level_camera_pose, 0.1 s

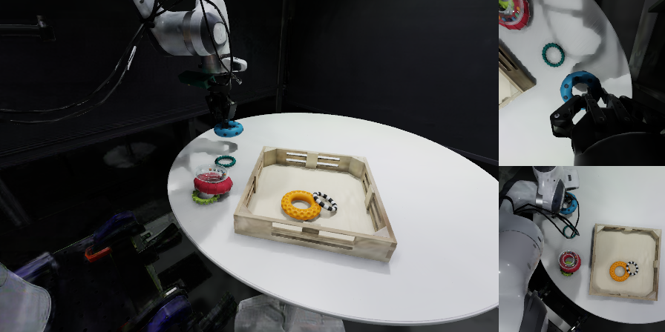R -92 289 746, 2 100 0, -69 1 72, 29. Camera 361, 0 52 85, 100 0 0
R477572437502600500431501572029

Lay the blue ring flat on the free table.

R485564428500600499431500573000
